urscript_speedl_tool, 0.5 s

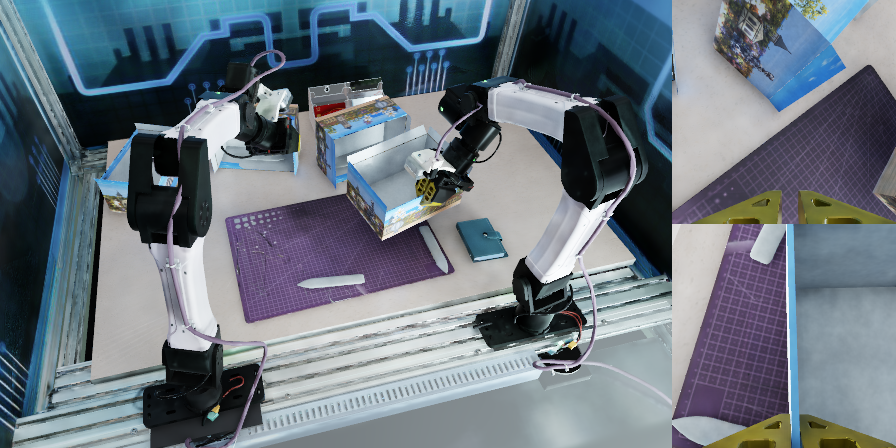R 168 714 732, -54 81 -23, -51 -9 86, 2. L -96 676 852, 49 72 49, 87 -36 -34, 8. Camera 856, 0 73 68, 100 1 0

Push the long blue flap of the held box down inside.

speedl(in_tool([0.034, 0.024, 0.067, 0.15, 0.00, -0.18]), a=5) # right
rq_move(255) # right
speedl(in_tool([0.010, 0.048, 0.040, -0.04, -0.22, 0.49]), a=5) # left
rq_move(235) # left
